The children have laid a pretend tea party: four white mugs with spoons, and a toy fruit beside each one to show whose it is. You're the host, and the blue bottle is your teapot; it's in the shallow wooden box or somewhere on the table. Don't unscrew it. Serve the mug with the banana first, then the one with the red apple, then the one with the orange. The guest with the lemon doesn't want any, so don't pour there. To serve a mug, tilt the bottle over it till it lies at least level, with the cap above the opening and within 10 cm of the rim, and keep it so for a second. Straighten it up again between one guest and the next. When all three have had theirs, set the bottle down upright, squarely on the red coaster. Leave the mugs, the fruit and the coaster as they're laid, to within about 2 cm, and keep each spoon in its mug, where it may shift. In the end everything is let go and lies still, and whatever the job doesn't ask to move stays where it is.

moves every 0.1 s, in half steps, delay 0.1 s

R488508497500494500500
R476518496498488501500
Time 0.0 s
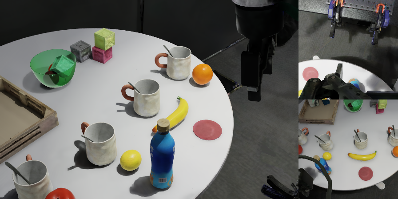C540 R551608390517598490455498411089e635513332

R447542491500472502500
R418562490501458502500
R390590487510438500500
R371608487517422496500
R362620491527410490500
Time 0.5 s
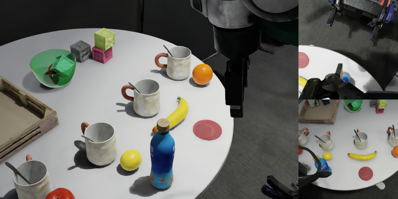C540 R540617388517599496475500403089e628511337

R359626494531402485500
R364622501535400476500
R370616509536400470500
R383610516536404462500
R391604523537408458500
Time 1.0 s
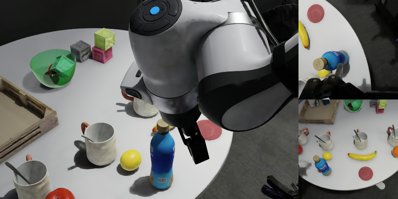C540 R517640386521591535543523413089e600514347

R404598528537414449500
R420590532541420442500
R437578536543428436500
R449570539543436434500
R461556540540448440500
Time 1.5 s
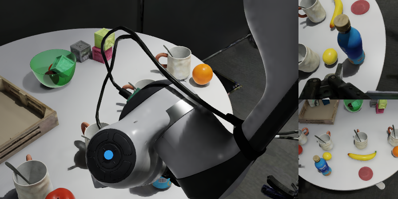C540 R506656391522572566584520450089e577523352

R471546540536460447500
R479530536528474462500
R484518531521482472500
R486504521513490483500
R488494516509494490500
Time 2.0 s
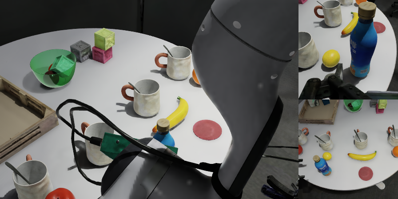C540 R503665395523552582596502472089e561535351

R489488512505498495500
R491488510
R492490508
R494490509
R494494507
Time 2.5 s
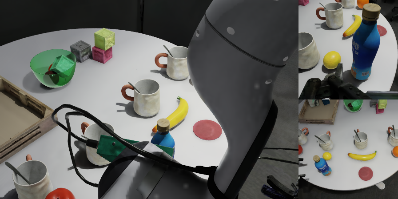C540 R502664396523550584596501473089e560536351

R497496503
hold
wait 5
R504506507
R511512515
R520526536
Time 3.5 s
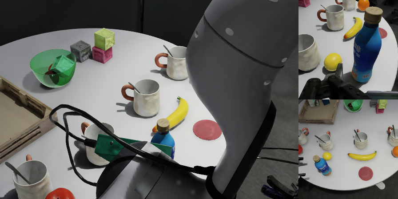C540 R502664398523548584596500474089e559537351

R528540552
R529550565
R532558570495500503500
R528554563495500505500
R526548554494502507500
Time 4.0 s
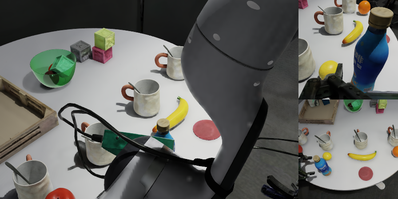C540 R505669409524546586597498474089e558540354

R521540538494502509500
R516534529494502509500
R512528519494500509500
R511526515494500507500
R510524511494502507500
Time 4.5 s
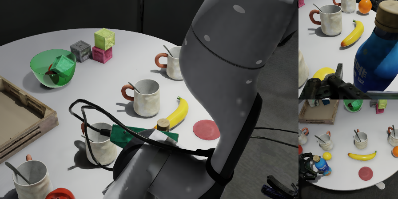C540 R508674417524546586597497474089e556542358

R510522509494502509500
R507520504494502509500
R506516501494502509500
R505514497494502509500
R503514497494502509500
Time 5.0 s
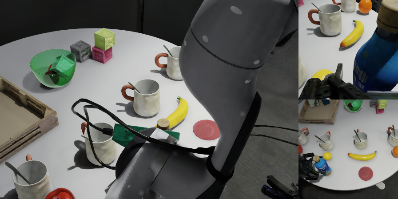C540 R509675419524546586597497474089e556543359

R505514497494502509460
R505514497494502507460
R507512498495502505460
R507508498497500503460
R505504495498500501460
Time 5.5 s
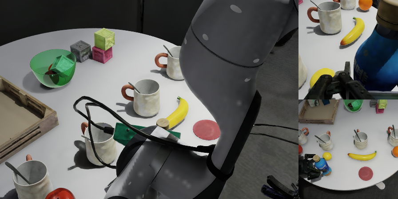C540 R509676419523548584596499474063e556543359

R503502495500500502460
R503502495498500501460
R503502495498500501460
R501502494
R501502494
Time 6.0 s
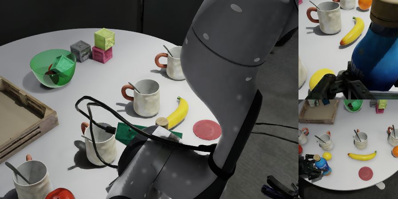C540 R509677419523548584596500473059e556543360

R501502494
R501500494
R501500496
hold
hold
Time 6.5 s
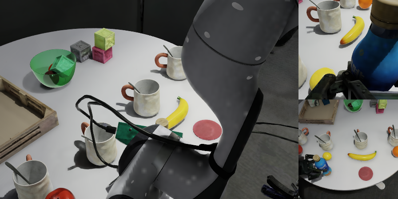C540 R509677419523549584596501474059e557542360

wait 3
R502494499
R502488499
R502470500
R502454500
R503428503
R500404508
R500382510
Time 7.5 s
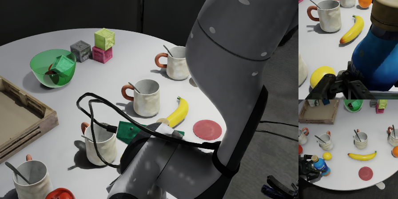C540 R509674417522551583597501474059e559540359

R501368511505504497490
R505362512505506497490
R510360511507508498490
R512366511507510496490
R512372509507510496490
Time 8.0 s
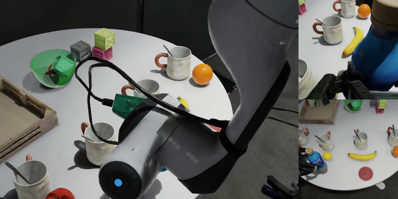C540 R508657417523552583596502472059e568530356

R509386513505508495490
R508398518505506495490
R502416532505504497490
R499432545505504497490
R492450564504504501490
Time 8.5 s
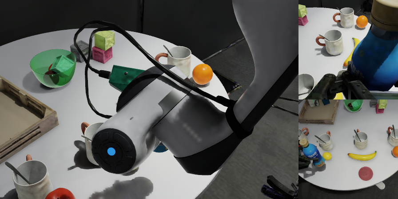C540 R508642419524551582595503470059e576524355

R482462580503502505490
R465470600502504517490
R455474617503504528490
R446478633504512542490
R441482640505520555490
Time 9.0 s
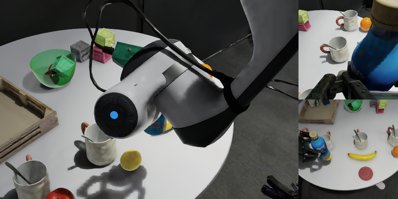C540 R506640432521555581594511468059e578523358

R436492649506530565490
R432498656508538574490
R429506662515544582490
R426512665520548587490
R424520665525550591490
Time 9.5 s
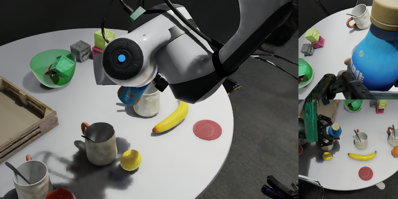C540 R498640455510562578572550451059e577527367

R424524665531552592490
R425526661536548589490
R424526656540544588490
R427524647543538583490
R428520639547532578490
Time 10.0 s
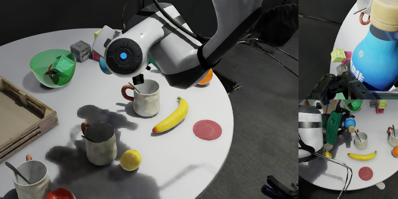C540 R491647480503554584515583447059e567539377

R432518623547526569490
R435514612547520561490
R442508593543516550490
R446504575542512539490
R452498554536508528490
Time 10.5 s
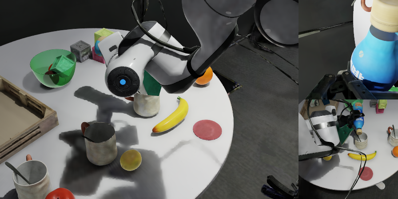C540 R485656497499538592471588463059e559556384

R457492539531504518490
R462484530526502511490
R467474525523500506490
R469466523522500501490
R472462520521500499490
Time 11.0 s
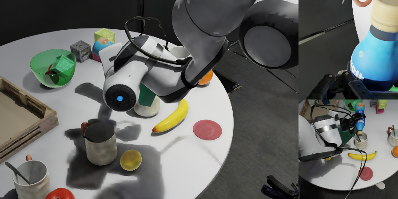C540 R483662501499532595461587470059e555564385

R475460518519500499490
R475462517519500499490
R475462517519500499490
R478470513517498498490
R484482508511498499490
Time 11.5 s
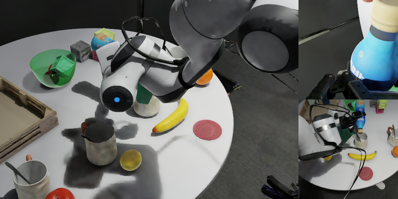C540 R481659502499527596461588475059e554566385

R492494506
R501500504
R503500503
R504500501
hold
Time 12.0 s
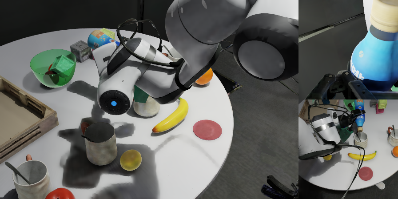C540 R479657503498523597462590478059e553567384

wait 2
R502496499493500494490
R502492499487498486490
R501480494474492471490
R502472490463488458490
R499460481453484447490
R495454470448480442490
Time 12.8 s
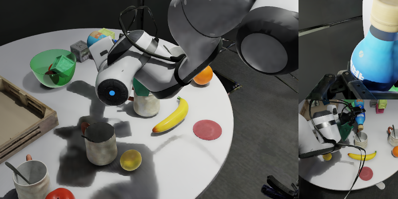C540 R479655504500531595475592470059e555565385

R491454454446476437490
R488458441444474435490
R485462428446472429490
R484464422448472425490
R480464413450470418490
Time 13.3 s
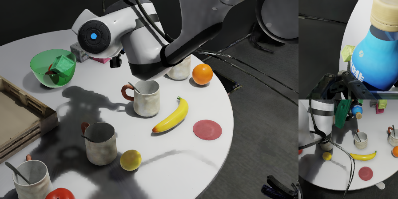C540 R477647498507557582516580443059e560557387

R474466405452470412490
R463468390458468405490
R453474381462466402490
R437488365473462403490
R426500352478460406490
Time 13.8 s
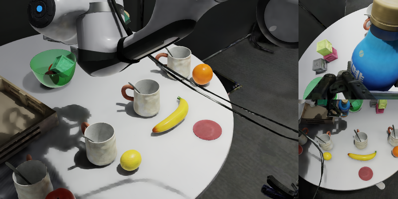C540 R473637479530564571564542435059e556558382

R415508337489458421490
R408508331497456435490
R405504328499454461490
R407498327499452481490
R411498326484452506490
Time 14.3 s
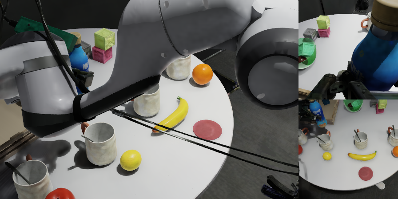C540 R456638447534552578589508456059e545568367

R416500325467452525490
R426504325445454540490
R440508326426456548490
R457516333408462547490
R471524342397464542490
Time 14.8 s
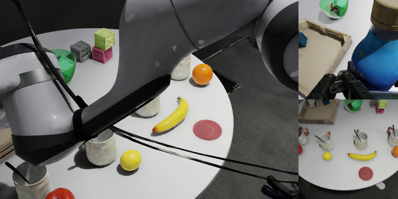C540 R433641411495578563596521481059e550556364

R480530355390464535490
R480536365389464530490
R479538377391464524490
R475540387394466521490
R467542399399470518490
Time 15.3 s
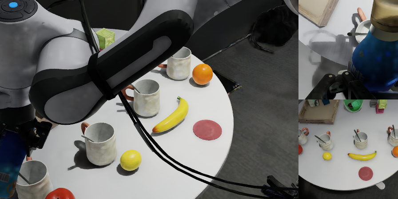C540 R430648390476597504595524483059e559551378

R462544412401472517490
R461544433410476515490
R463540450417480512490
R467532467437488511490
R469524476454492511490
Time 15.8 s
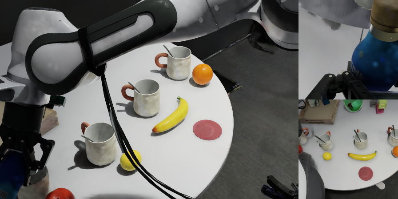C540 R428658378475583450597520485059e559570393

R474508479471496509490
R478494480482496508490
R482484481488496507490
R486480482492496506490
R488480481493496504490
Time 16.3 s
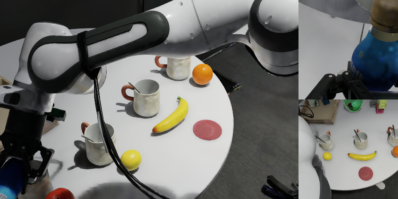C540 R426662378473575440596520483059e557581395

R490482481493496504490
R492484482493496504490
R492486484493496504490
R493488486495496503490
R496492493
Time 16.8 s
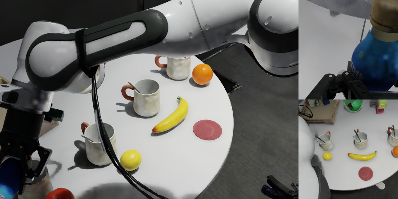C540 R425661376473574438596521483059e557581394

R497498497
hold
R501504502
R501504502
hold
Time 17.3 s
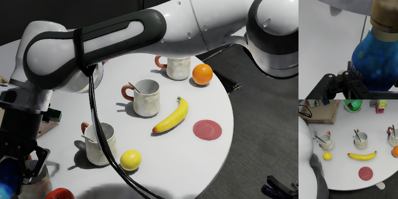C540 R424660375473573437596522484059e556582394

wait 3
R501494502508500500490
R501490502517502498490
R504478509538504495490
R508468518560508492490
R519456538581514487490
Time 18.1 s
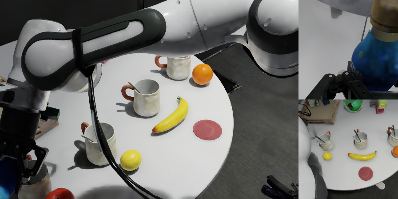C540 R423659376473577442596523486059e556579392

R534444554597518483490
R554438581608524479490
R567432603614526479490
R582432627615530477490
R591434640615532475490
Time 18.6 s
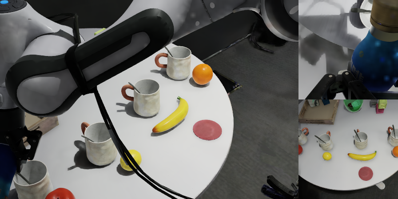C540 R426650386481598497598519490059e554558378

R606442656611534470490
R609448665609536469490
R611458674598536469490
R609468682590536469490
R607476685573538473490
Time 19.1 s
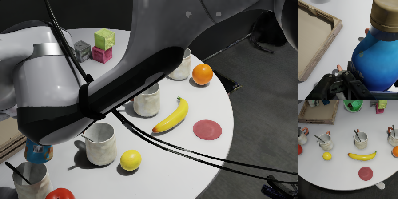C540 R444639415508579561598506479059e552550363

R599486689560538476490
R593496690543536484490
R591502689532536489490
R590508687515536499490
R592510688502538507490
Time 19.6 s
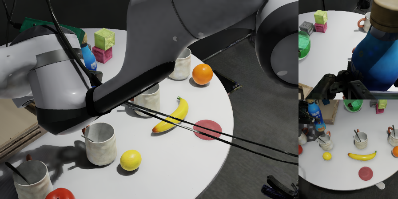C540 R466636449536554576590500457059e549557366

R592516688486540521490
R594520686473540533490
R587526680461536548490
R577532678455534563490
R564540664450530578490
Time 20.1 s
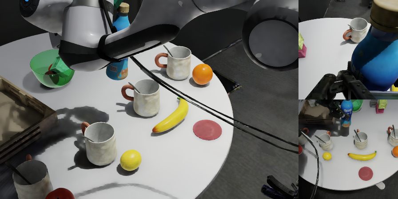C540 R488637486544572553573506431059e557563385

R557544654450530586490
R544552639452528595490
R537556627453526600490
R526560612456524602490
R520562602459524605490
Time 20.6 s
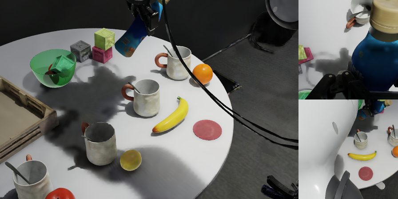C540 R499643509506598521553515416059e574566405

R511564587464522604490
R504564575467522601490
R495562552474518588490
R487558536479516577490
R480546522487512554490
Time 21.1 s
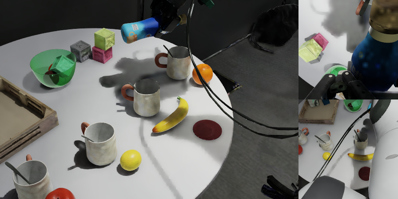C540 R504653523449586500531518407059e593576419

R478536513493508537490
R479520509499506522490
R481510510501506513490
R487502509502504507490
R493500511503504505490
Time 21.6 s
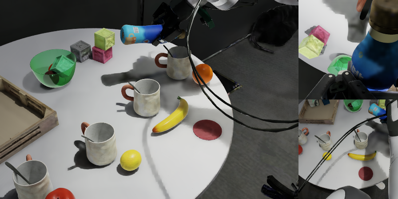C540 R502660524433575497525518405059e598584421

R498500510503504505490
R498504510501504504490
R498504508
R498506508
R498506508
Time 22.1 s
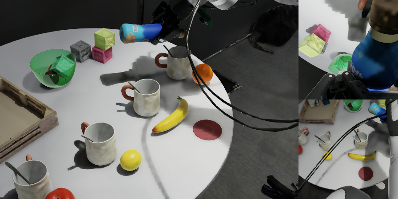C540 R502659524433574497524519405059e598585421

R500504506
R501502502
hold
hold
hold
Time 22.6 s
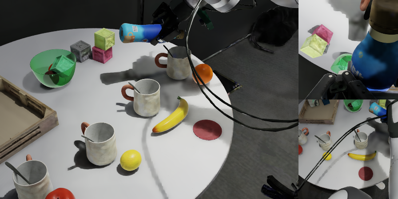C540 R501660525431573499522519404059e598586422

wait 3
R502498499502500490490
R504494499506500485490
R510482494510500467490
R517472488514502452490
R532458469517504432490
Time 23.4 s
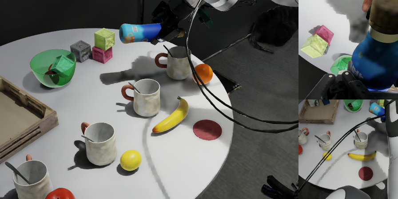C540 R501659525435576500525521406059e597583421

R547448450520506418490
R572438425525506407490
R597434407527508400490
R626430383529510390490
R647428365530512386490
